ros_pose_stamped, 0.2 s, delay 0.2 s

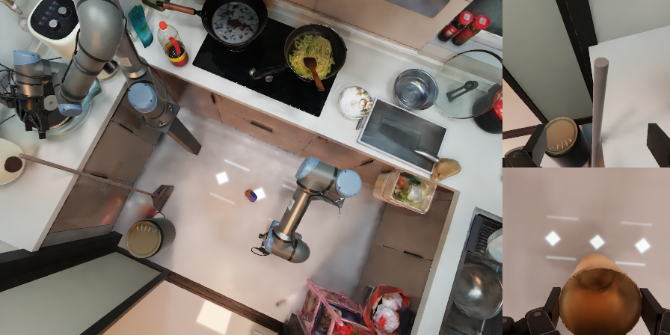R -425 -361 110, 1 -1 -100, -7 100 -1, 69. L -335 788 1072, -84 -7 -54, 6 97 -23, 87. Camera -243 -147 2030, 14 6 -99, 40 -92 0
right_pose: {position: {x: -0.4254, y: -0.3605, z: 0.1099}, orientation: {x: -0.037, y: 0.999, z: -0.003, w: 0.007}}
right_gripper: {position: 0.0687}
left_pose: {position: {x: -0.3348, y: 0.7876, z: 1.0721}, orientation: {x: -0.084, y: -0.873, z: 0.087, w: 0.473}}
left_gripper: {position: 0.0870}

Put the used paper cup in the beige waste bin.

right_pose: {position: {x: -0.4007, y: -0.3695, z: 0.2145}, orientation: {x: -0.037, y: 0.999, z: -0.002, w: 0.005}}
right_gripper: {position: 0.0283}
left_pose: {position: {x: -0.3348, y: 0.7875, z: 1.0720}, orientation: {x: -0.083, y: -0.873, z: 0.087, w: 0.473}}
left_gripper: {position: 0.0876}
